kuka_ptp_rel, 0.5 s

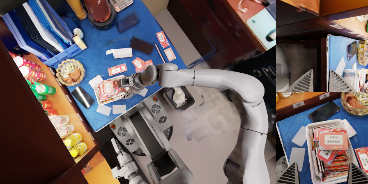R joints 6 -49 -93 -101 72 -56 22, 565 -47 187, 20 46 -87, 90 -44 -3, 98. L joints 150 -4 14 -144 -75 -9 26, 327 189 59, 80 6 -59, 59 1 81, 29. Camera 432 -63 1080, 8 -6 -100, -56 -83 0

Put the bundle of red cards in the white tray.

END
